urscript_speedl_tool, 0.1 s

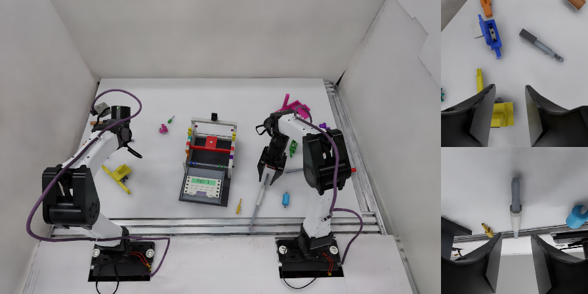R 168 893 414, -13 94 -32, 93 0 -37, 35. L -398 831 529, -58 68 45, 70 13 70, 39. Camera 946, 0 85 53, 100 0 0

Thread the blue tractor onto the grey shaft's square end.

speedl(in_tool([0.000, 0.000, 0.000, 0.00, 0.00, 0.00]), a=5) # right
rq_move(159) # right
speedl(in_tool([-0.086, -0.036, 0.088, 0.15, 0.10, -0.28]), a=5) # left
rq_move(149) # left
